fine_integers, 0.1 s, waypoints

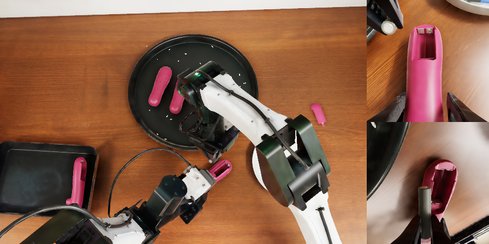R 280 -10 63, -41 -5 -91, -55 -78 29, 9. L 213 21 30, 49 -58 -65, -76 -65 1, 37. Camera 29 37 925, 37 3 -93, 0 -100 -3
28001,-955,6303,27460,-9374,-5591,918,21283,2149,3036,23322,-10747,10733,3694

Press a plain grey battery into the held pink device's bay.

28110,-902,6294,27596,-9437,-5525,0,21264,2164,2742,23427,-10822,10572,1838
